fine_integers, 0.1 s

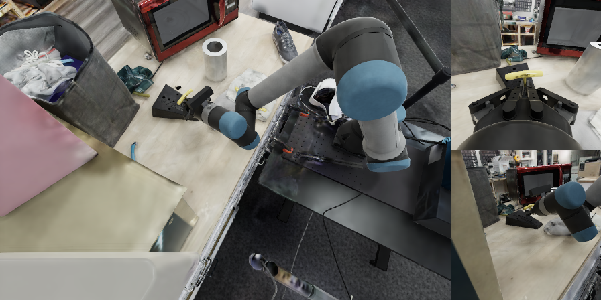R 660 268 82, 84 -28 -47, -29 -96 5, 6. Camera 290 653 798, 19 -35 -92, -88 -47 0
65963,26768,8161,25192,-3378,14961,599

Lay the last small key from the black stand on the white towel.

65925,26654,8184,25350,-3575,15035,9
